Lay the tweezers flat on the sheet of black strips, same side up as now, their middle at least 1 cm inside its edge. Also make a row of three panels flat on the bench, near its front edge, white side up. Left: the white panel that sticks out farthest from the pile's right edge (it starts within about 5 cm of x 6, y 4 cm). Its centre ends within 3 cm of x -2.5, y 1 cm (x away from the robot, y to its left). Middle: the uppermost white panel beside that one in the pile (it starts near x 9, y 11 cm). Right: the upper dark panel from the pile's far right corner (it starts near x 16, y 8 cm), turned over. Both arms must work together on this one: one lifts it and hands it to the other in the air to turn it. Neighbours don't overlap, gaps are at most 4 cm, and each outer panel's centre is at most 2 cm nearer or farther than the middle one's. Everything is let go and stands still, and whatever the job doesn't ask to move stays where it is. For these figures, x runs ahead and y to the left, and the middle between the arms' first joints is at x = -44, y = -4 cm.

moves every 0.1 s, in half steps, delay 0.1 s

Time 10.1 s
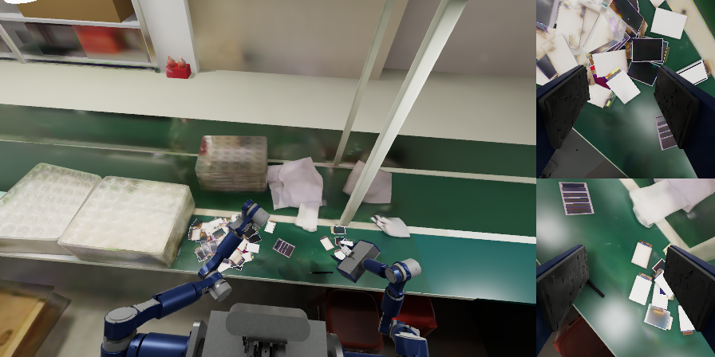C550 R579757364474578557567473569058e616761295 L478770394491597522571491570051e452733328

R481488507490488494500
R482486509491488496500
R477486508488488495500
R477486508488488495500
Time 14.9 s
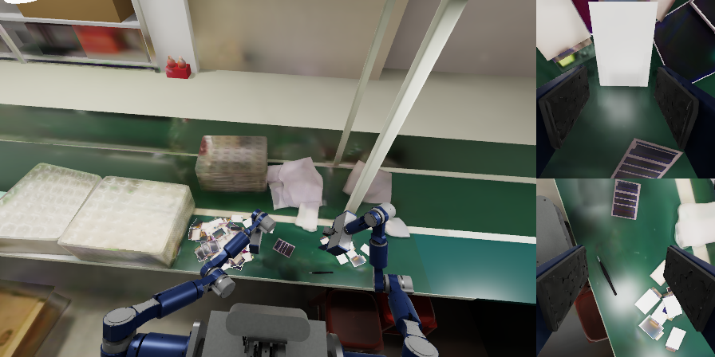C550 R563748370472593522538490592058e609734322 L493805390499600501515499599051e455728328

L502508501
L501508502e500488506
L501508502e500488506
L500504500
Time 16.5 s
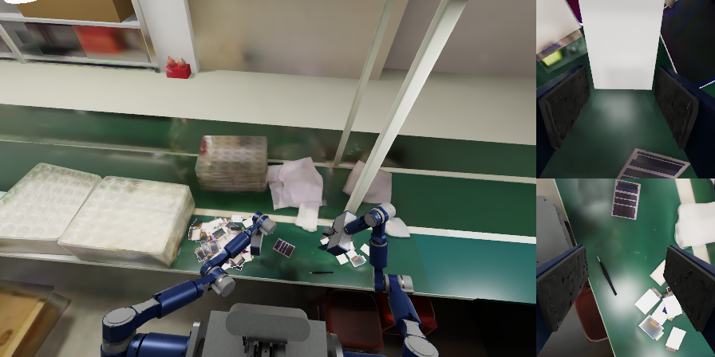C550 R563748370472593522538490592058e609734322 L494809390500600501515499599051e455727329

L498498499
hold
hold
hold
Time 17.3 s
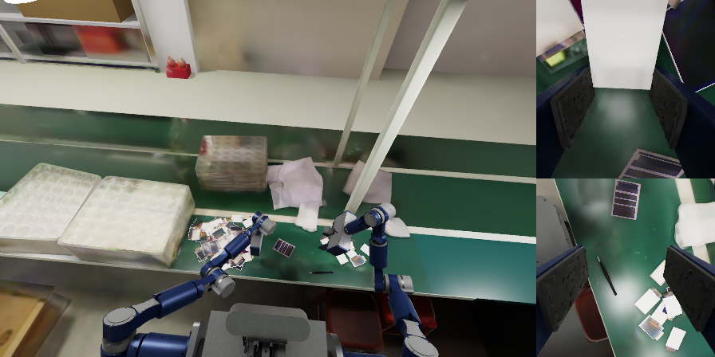C550 R563748370472593522538490592058e609734322 L493809389500600501515499599043e456728328

L500500500500500500490
L515472485
L527444472
L522464481
L507492496
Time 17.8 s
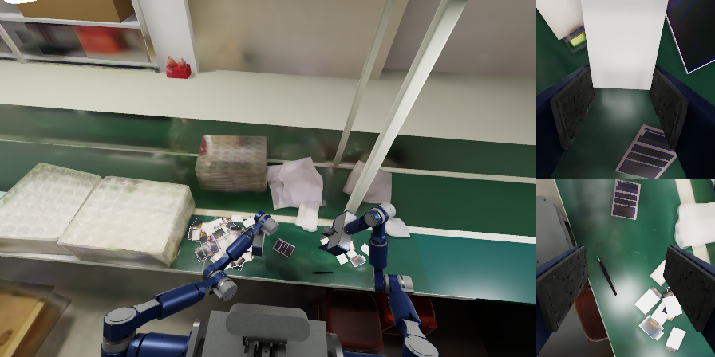C550 R563748370472593522538490592058e609734322 L497802386501600501515499599043e458729326

hold
hold
hold
L501500498500502500490e500498500
L501502496498510501490e498502501
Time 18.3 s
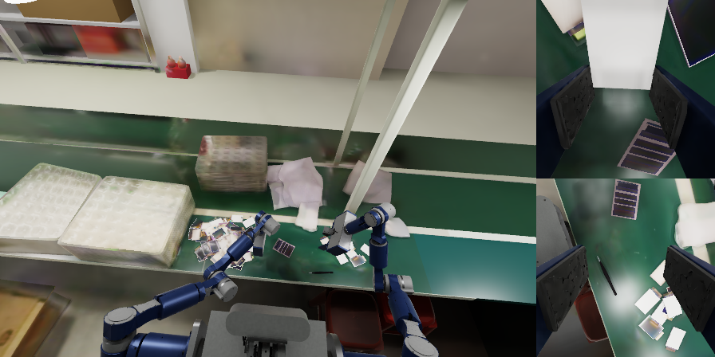C550 R563748370472593522538490592058e609734322 L497802386500600501515499599043e458729326

L498502492498520501490e496504501
L498502486498528501490e495514497
L501504481496536501490e495514497
L500504477496544499490e493516496
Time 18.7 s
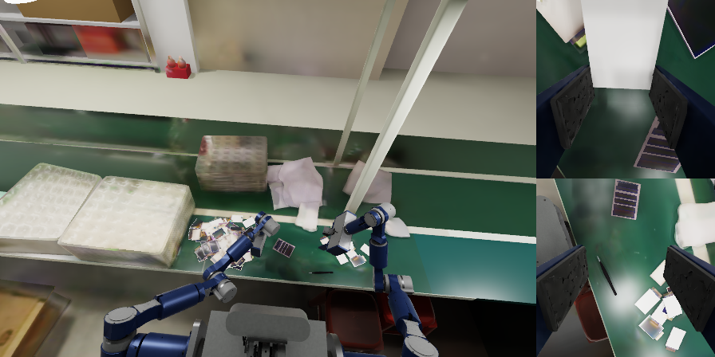C550 R563748370472593522538490592058e609734322 L497803383499600499536501593043e457731325

L499504473496548499490e492522494
L500506469494552500490e492520494
L500508463494558500490e490520494
L501506460493560498490e490522493
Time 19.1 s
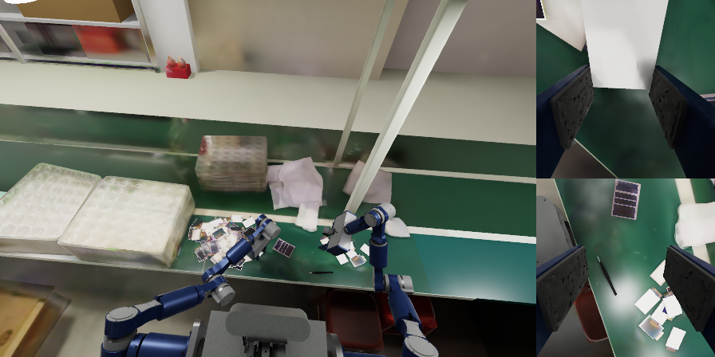C550 R563748370472593522538490592058e609734322 L496803377498600496570504571043e455735324

L501508458491560498490e490520494
L503508458491560498490e492518494
L502508456491558496490e492520492
L500508456491554496490e491522490
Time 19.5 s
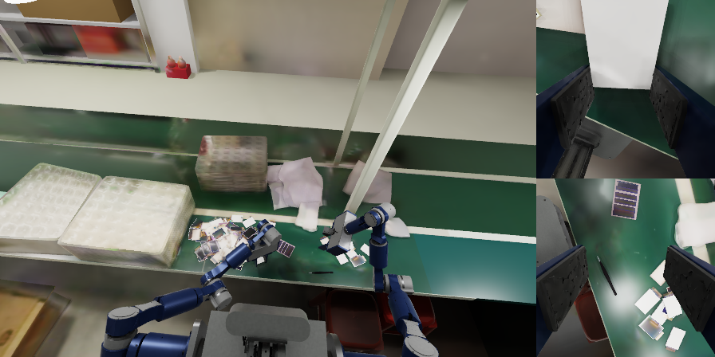C550 R563748370472593522538490592058e609734322 L497805368497599490595506531043e453739323

L501506458493550496490e492520492
L500504463493542496490e492518492
L500504471495534497490e494512493
L500504477496526499490e496508495
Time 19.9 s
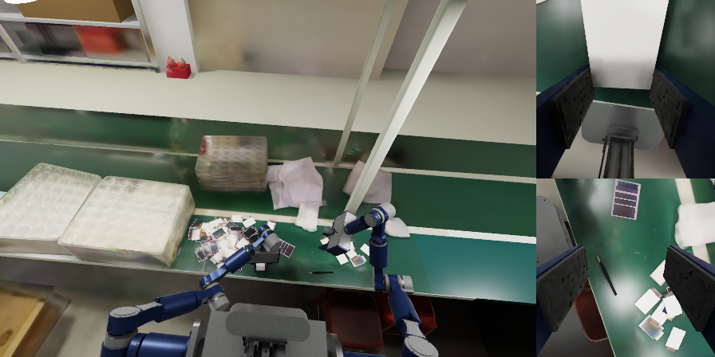C550 R563748370472593522538490592058e609734322 L497806360495599487600505499043e452743321

L500502485498516499490e499504496
L501500496e499504498
hold
hold
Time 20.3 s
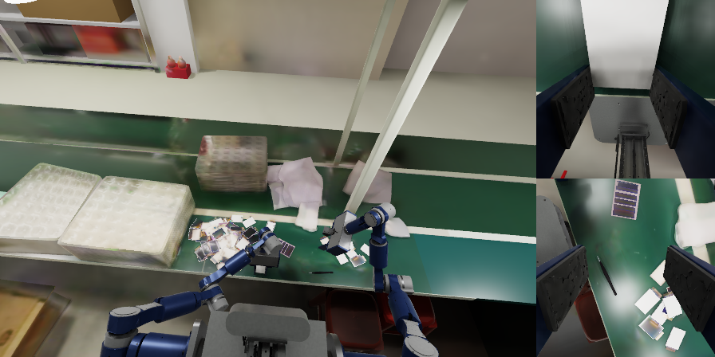C550 R563748370472593522538490592058e609734322 L497806359494599486600504492043e451744321

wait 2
L499504498
L499510498
L499510498
L500508500
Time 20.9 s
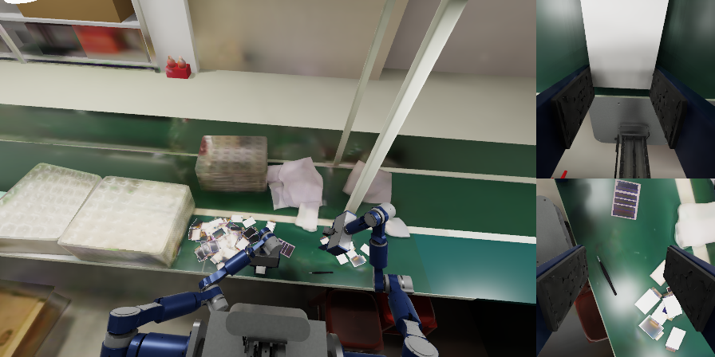C550 R563748370472593522538490592058e609734322 L497807358495599486600504492043e451744321

L500510500
L500510500
L500500500
L500500500
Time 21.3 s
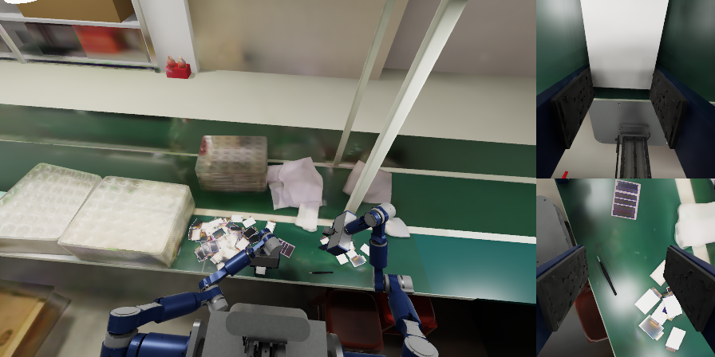C550 R563748370472593522538490592058e609734322 L497808358495599486600504491043e451744321

L500502500
L500498500
L499496498
hold
L500500500500500500514
L500500500500500500508
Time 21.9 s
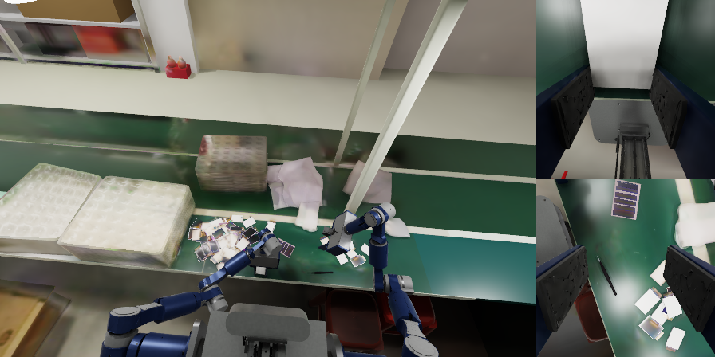C550 R563748370472593522538490592058e609734322 L496808358494599486600505491050e451744320

hold
hold
hold
hold
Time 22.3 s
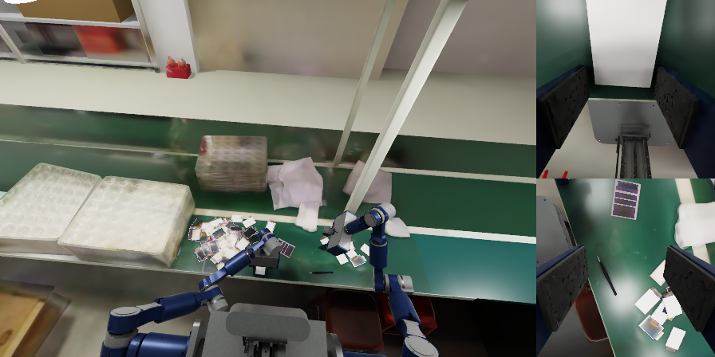C550 R563748370472593522538490592058e609734322 L497808358494599486600504491051e451743321

hold
L491454513
L486406525
L491438519
L500484506
hold
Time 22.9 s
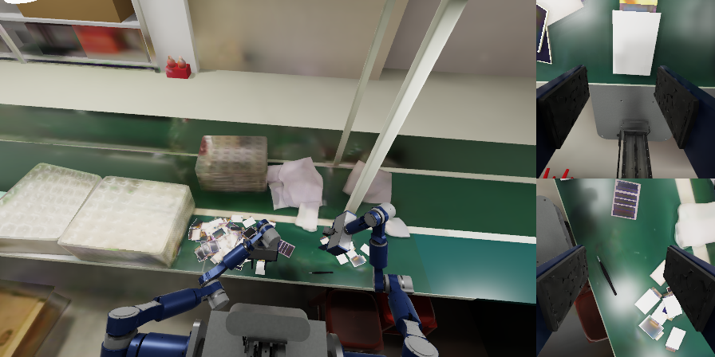C550 R563748370472593522538490592058e609734322 L495797361494599486600504492051e452740324

hold
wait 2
L498502507500502500500e499498502
L496506522502510499500e494492510
L491512542506520498500e489486520
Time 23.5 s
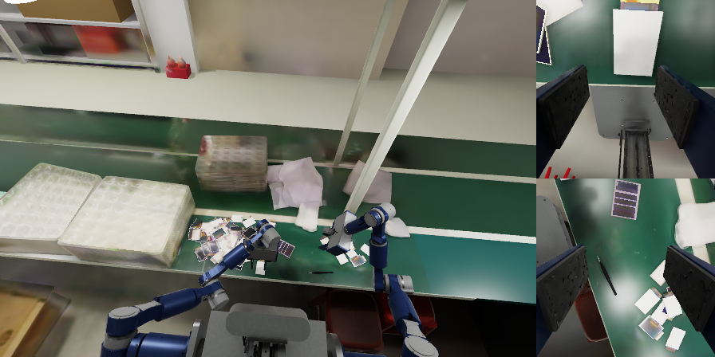C550 R563748370472593522538490592058e609734322 L495797363494599486599504488051e451739325

L484514561510528497500e482482526
L476514575510532499500e482474532
L470514585510534499500e481466535
L465510591512534499500e479464535
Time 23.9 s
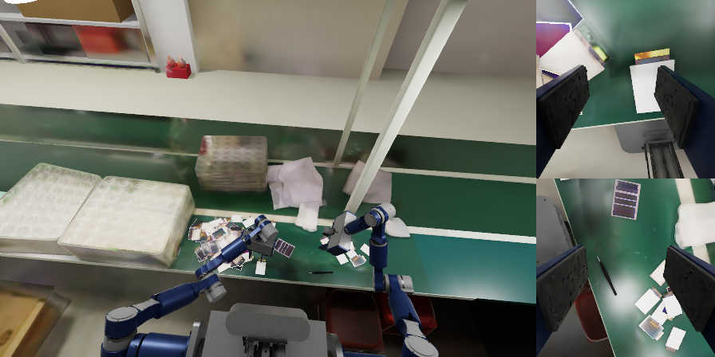C550 R563748370472593522538490592058e609734322 L490801378493600495593505464051e447734331

L460506592511532501500e478464533
L457502585511528501500e481462530
L462496573511524501500e480472524
L468498557507518502500e486474518
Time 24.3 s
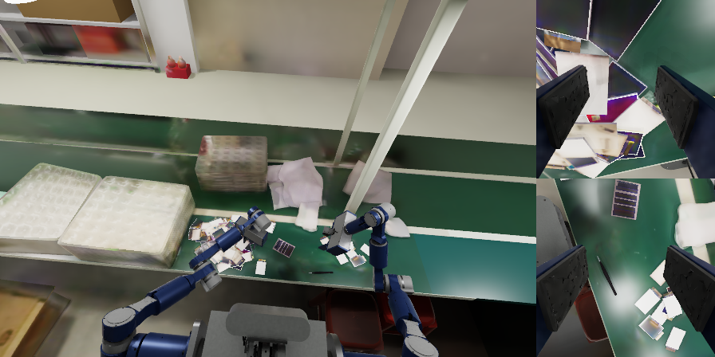C550 R563748370472593522538490592058e609734322 L481802396492600504582509444051e443728337

L481498535504510501500e494482510
L494496514e497494503
hold
hold
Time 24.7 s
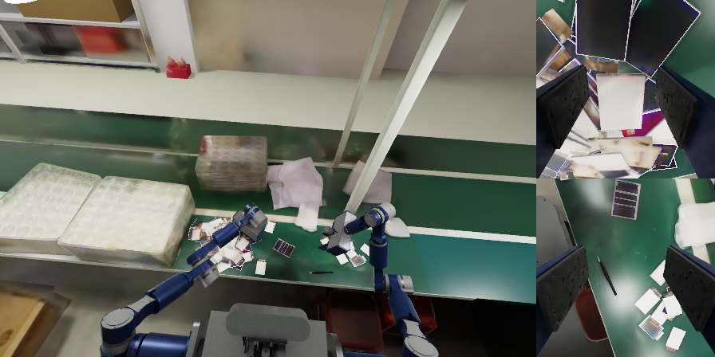C550 R563748370472593522538490592058e609734322 L479802401492599507580511441051e442725339

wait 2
L500504500
L501508502501500502500
L501506502
L502506501501500502500
L501508504503500503500
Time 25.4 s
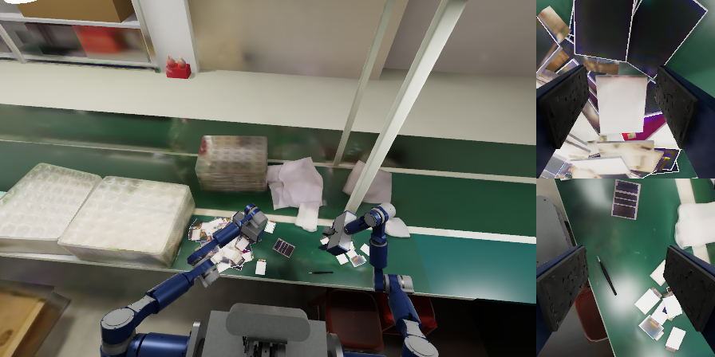C550 R563748370472593522538490592058e609734322 L479803401491599507580511441051e443725339

L501506502
L500506500
L500508500
L500508500
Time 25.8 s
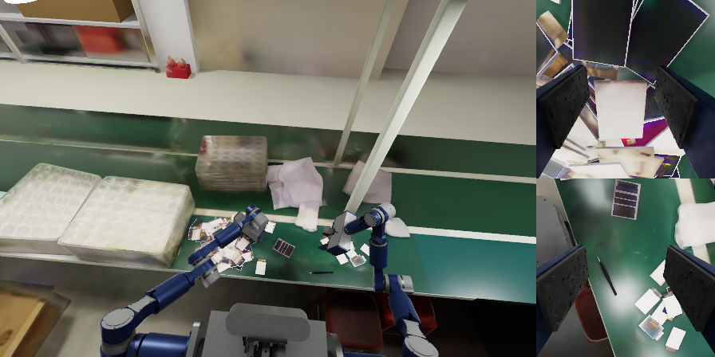C550 R563748370472593522538490592058e609734322 L479805401490599508580513441051e443724338

L500508500
L500508500
L501508502
L501504502
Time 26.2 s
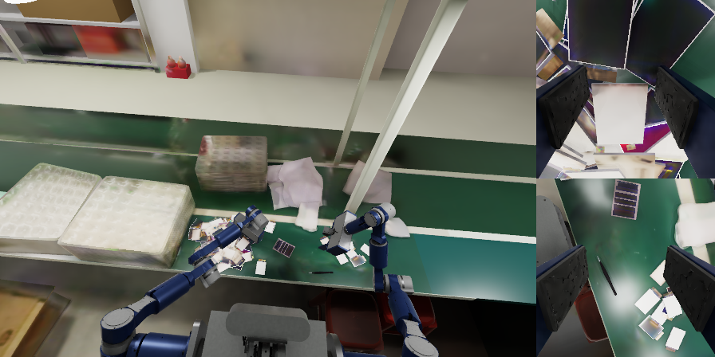C550 R563748370472593522538490592058e609734322 L479807401490599508580513441051e444724338

hold
hold
hold
L500500500500500500481
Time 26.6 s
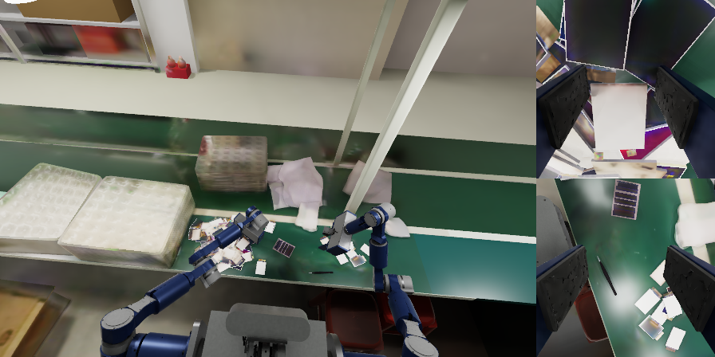C550 R563748370472593522538490592058e609734322 L479807401490599508580513441051e444724338

L500500500500500500481
L500500500500500500490
L500500500500500500491
L500500500500500500491
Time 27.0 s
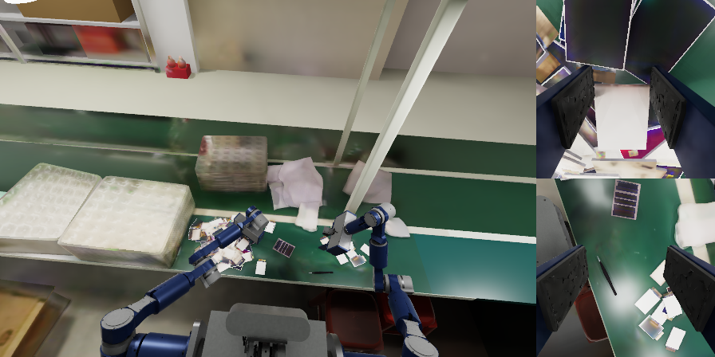C550 R563748370472593522538490592058e609734322 L479807401490599508580513441042e444724338

L507468490
L516436483
L509462489
L503492497
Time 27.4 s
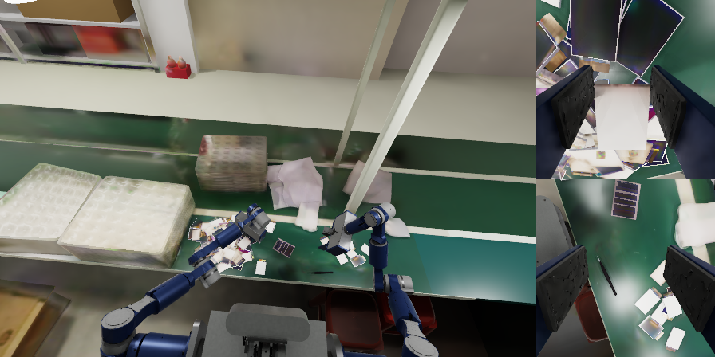C550 R563748370472593522538490592058e609734322 L482798399491599508580513441042e444725338

hold
hold
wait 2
L505502496e504500499
L519510486502492499490e510510491
